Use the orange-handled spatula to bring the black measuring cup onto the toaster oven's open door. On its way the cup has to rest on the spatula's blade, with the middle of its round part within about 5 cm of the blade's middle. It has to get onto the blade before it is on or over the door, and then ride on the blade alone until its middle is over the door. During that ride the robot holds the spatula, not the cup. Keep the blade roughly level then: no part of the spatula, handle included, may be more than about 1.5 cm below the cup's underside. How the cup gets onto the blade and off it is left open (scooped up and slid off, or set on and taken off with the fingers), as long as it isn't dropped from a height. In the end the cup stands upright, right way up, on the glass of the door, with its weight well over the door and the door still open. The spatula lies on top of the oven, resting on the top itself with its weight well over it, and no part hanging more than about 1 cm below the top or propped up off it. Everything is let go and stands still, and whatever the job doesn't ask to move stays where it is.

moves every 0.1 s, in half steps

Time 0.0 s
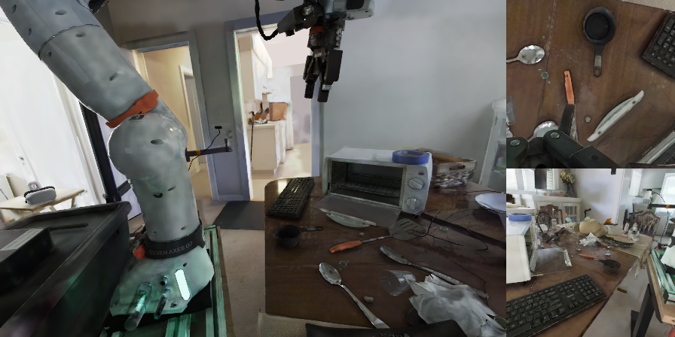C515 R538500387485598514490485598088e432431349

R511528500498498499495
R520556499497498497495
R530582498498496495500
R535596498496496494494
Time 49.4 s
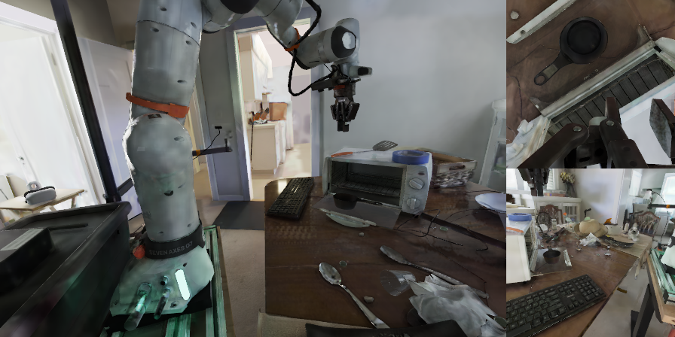C515 R582526446499600499478501598030e487441375

done
